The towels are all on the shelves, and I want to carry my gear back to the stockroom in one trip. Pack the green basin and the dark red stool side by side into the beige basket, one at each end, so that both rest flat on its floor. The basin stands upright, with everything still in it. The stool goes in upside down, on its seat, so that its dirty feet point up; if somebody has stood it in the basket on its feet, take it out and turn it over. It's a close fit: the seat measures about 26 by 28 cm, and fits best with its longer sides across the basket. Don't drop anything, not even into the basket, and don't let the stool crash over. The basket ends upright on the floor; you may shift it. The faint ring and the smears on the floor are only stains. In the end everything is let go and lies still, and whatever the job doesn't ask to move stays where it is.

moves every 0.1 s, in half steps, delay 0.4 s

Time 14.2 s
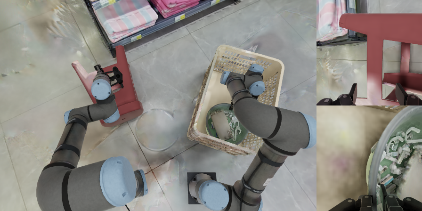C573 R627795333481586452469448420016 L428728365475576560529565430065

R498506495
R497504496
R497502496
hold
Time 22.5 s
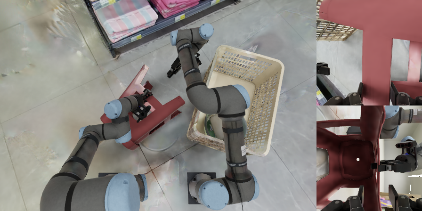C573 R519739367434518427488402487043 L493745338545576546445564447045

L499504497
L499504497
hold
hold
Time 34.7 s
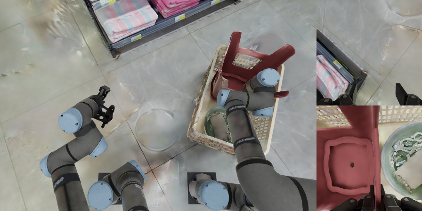C573 R623743340510599513466516407011 L441710327510580559451556433066

R498508499
R498504499
hold
hold
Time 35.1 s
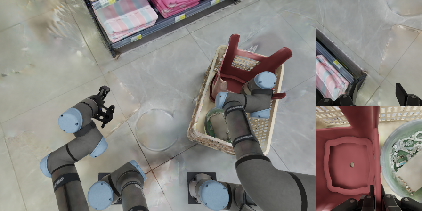C573 R623748339510599513466516407011 L441710327510580559451556433066

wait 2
R499500502500498500530
R500500500501498498530
R500492500501500498530
R498484499500500500530
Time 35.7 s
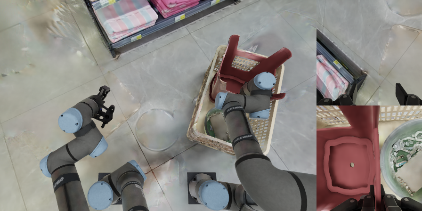C573 R623749339510599513466516407011 L441710327510580559451556433066

R498468495500500500522
R495456491500500500507
R494432490
R491414487
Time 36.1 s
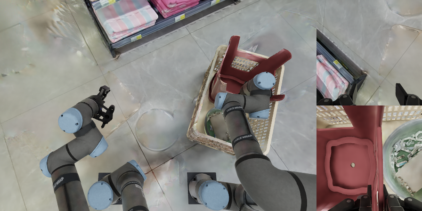C573 R623748339511598514467516407026 L441710327510580559451556433066

R488384483
R485358480
R481328475
R480304473
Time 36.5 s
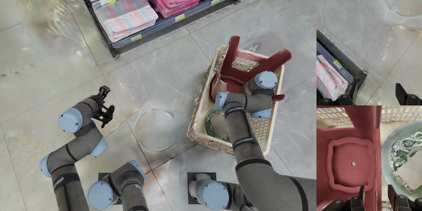C573 R623744339511598514467517407041 L441710327510580559451556433066

R483300476
R485302480
R492326485
R494348488
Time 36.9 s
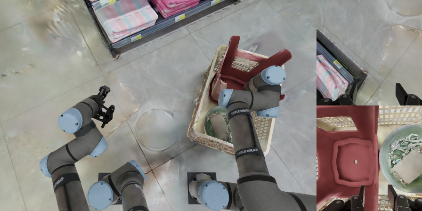C573 R621728337511598514467517407040 L441710327510580559451556433066

R497386492
R499414493
R500446496
R500468496
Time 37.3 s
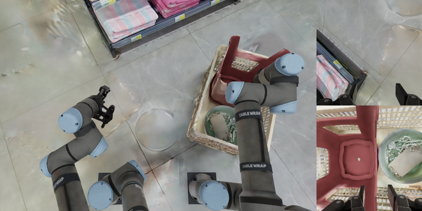C573 R619705335511598514467517407040 L441710327510580559451556433066

R499482497
R499490497
R499494497
hold
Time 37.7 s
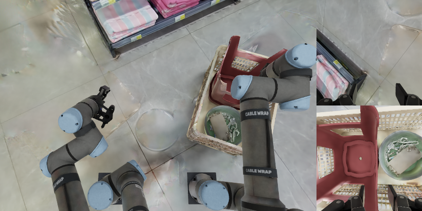C573 R619693334511598514467517407040 L441710327510580559451556433066

hold
hold
hold
hold
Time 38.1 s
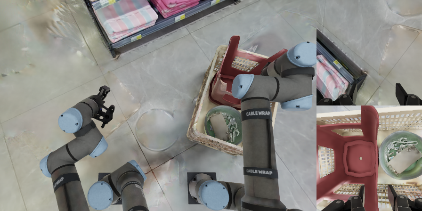C573 R619692334511598514467517407040 L441710327510580559451556433066

hold
hold
hold
hold
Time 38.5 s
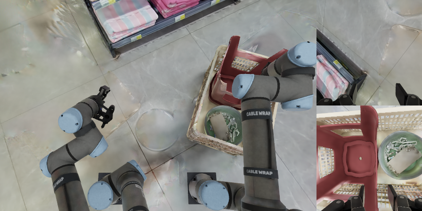C573 R619691334511598514467517407040 L441710327510580559451556433066

hold
hold
hold
hold
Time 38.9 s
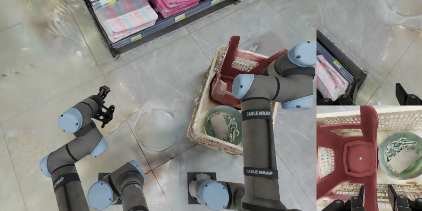C573 R619691334511598514467516407040 L441710327510580559451556433066

hold
hold
hold
hold
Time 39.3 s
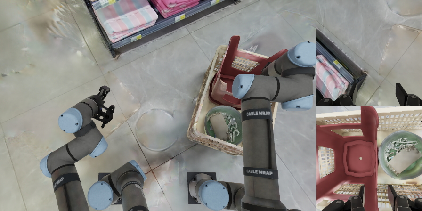C573 R619691334511598514467517407040 L441710327510580559451556433066

done
